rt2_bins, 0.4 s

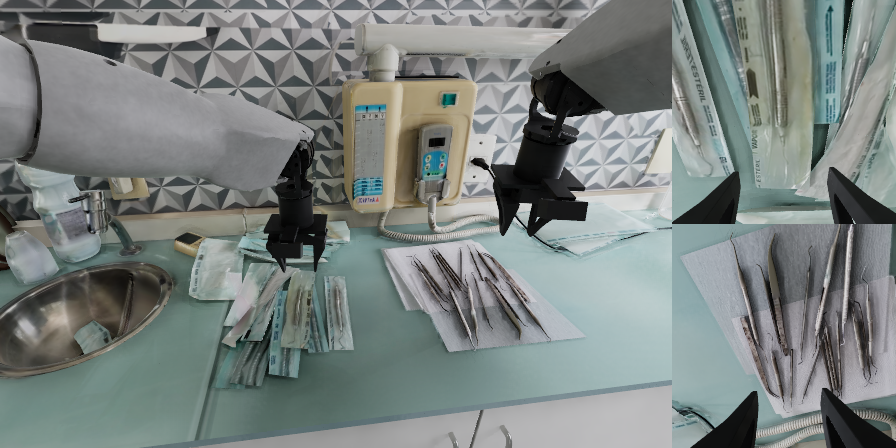R 606 -217 156, 12 -2 -99, 14 99 0, 38. L 664 132 50, 0 0 -100, 4 100 0, 55. Base. Camera 150 59 394, 89 1 -45, 0 -100 -1

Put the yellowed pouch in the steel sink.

0 128 128 128 128 128 128 144 129 127 103 128 131 129 97 128 128 128
